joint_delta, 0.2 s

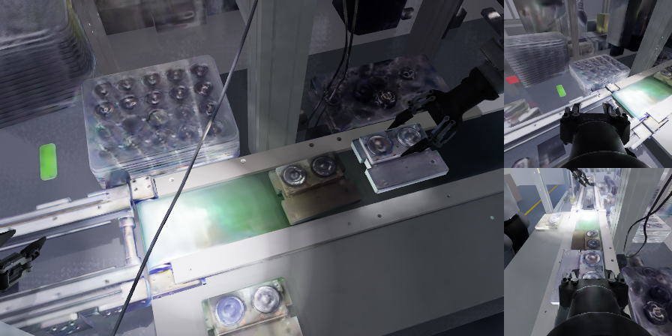R joints -142 -30 93 54 62 17 -87, 510 -343 76, -1 74 -68, 100 0 -2, 63. L joints 132 -11 -99 -114 -74 31 18, 481 357 122, 69 -39 -61, -49 -87 0, 55. Camera 120 76 778, 50 -15 -85, -28 -96 0

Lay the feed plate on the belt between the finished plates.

R509488459472537533496485 L549503458500492491497501
